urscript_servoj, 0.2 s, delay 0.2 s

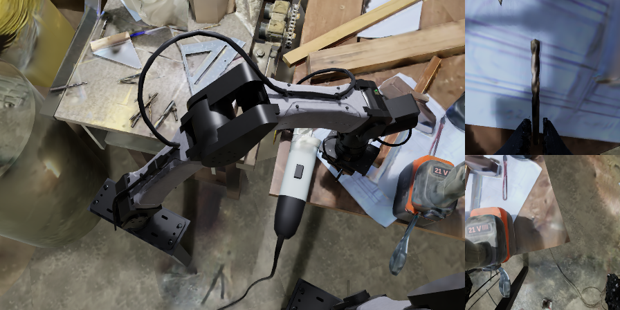R joints -41 90 110 -90 -17 -37, 273 -394 302, 44 2 -90, -1 -100 -2, 94. L joints -47 129 101 -57 7 -39, 290 -117 25, -3 -15 -99, -15 -98 15, 11. Camera -70 -31 801, 33 17 -93, 46 -89 0
servoj([-0.7143, 1.5784, 1.9203, -1.5624, -0.3034, -0.6487]) # right
rq_move(0) # right
servoj([-0.8289, 2.2444, 1.7609, -0.9902, 0.1252, -0.6890]) # left
rq_move(224) # left

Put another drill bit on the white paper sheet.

servoj([-0.8021, 2.1490, 1.7847, -1.1143, 0.1242, -0.6669]) # left
rq_move(227) # left
